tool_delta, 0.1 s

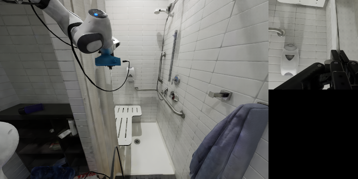R -178 58 655, -11 67 74, -99 0 -16, 6. Camera 945, 0 34 94, 100 0 0

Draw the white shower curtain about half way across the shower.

R505460495500500500494
